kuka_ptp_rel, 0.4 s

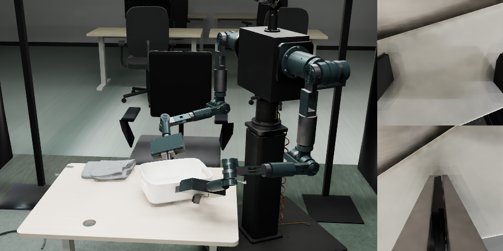R joints -88 94 85 -83 57 72 112, 459 -24 70, 20 85 -49, -89 37 27, 0. L joints -88 -92 91 -99 -56 78 -79, 460 210 64, 25 -83 -49, 92 6 38, 80. Camera 994 1672 909, -32 -88 -34, -94 35 0

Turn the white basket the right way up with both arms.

R: PTP_REL {A1 0.17, A2 -0.82, A3 -0.97, A4 0.70, A5 0.90, A6 -0.99, A7 -0.02}
L: PTP_REL {A1 0.31, A2 1.04, A3 0.99, A4 0.41, A5 -0.87, A6 -1.33, A7 -0.04}
L: GRIP(80.0)
